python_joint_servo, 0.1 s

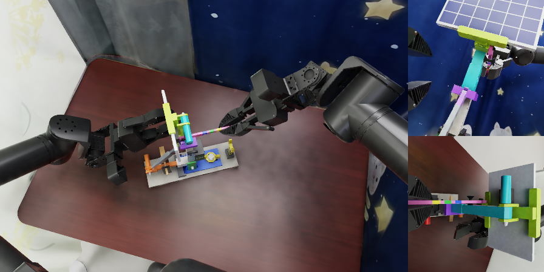R joints -121 -27 124 -84 -76 -4 68, 436 36 274, -36 66 -66, 87 49 1, 5. L joints -84 72 -116 -96 -17 -38 51, 451 177 219, 50 -82 29, -10 -38 -92, 34. Camera 148 14 969, 35 9 -93, 26 -97 0
right.servo_j([-2.107, -0.479, 2.161, -1.463, -1.327, -0.067, 1.179])
right.gripper.move(0.005)
left.servo_j([-1.466, 1.256, -2.033, -1.669, -0.290, -0.662, 0.889])
left.gripper.move(0.034)

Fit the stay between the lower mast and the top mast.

right.servo_j([-2.021, -0.500, 2.149, -1.434, -1.352, -0.142, 1.183])
right.gripper.move(0.000)
left.gripper.move(0.035)
